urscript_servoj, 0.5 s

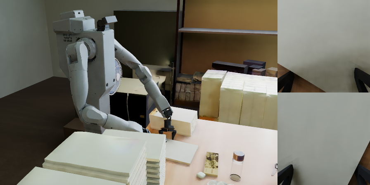R joints -17 -24 51 67 -47 -29 -4, 551 -77 21, 44 35 -83, 38 -90 -18, 90. L joints 41 33 -86 -54 42 11 31, 561 135 21, 13 -54 -83, -89 -44 15, 90. Camera 935 -1673 1098, -31 89 -34, 95 32 0
servoj([-0.2962, -0.4147, 0.8891, 1.1620, -0.8213, -0.5062, -0.0682]) # right
rq_move(1) # right
servoj([0.7159, 0.5830, -1.5055, -0.9454, 0.7385, 0.1908, 0.5420]) # left
rq_move(1) # left

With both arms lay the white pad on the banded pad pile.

servoj([-0.2805, -0.4101, 0.8646, 1.2425, -0.8284, -0.5227, -0.0547]) # right
rq_move(2) # right
servoj([0.7014, 0.5953, -1.4539, -1.0318, 0.7171, 0.1989, 0.5586]) # left
rq_move(2) # left
